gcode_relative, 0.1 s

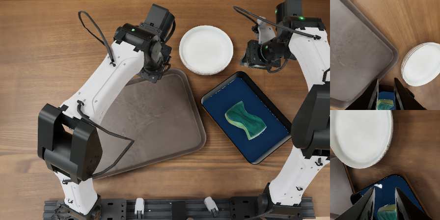R 426 -221 110, 15 35 -92, 0 -93 -36, 28. L 395 49 156, 24 -13 -96, 85 -46 27, 22. Camera 32 24 890, 30 1 -95, -2 -100 -1

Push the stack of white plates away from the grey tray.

T1 G91 G1 X6.4 Y0.0 Z-1.1 A0.3 B0.5 C-1.4 S26.3
T2 G91 G1 X0.3 Y-0.3 Z-0.3 A0.0 B0.0 C0.0 S22.7
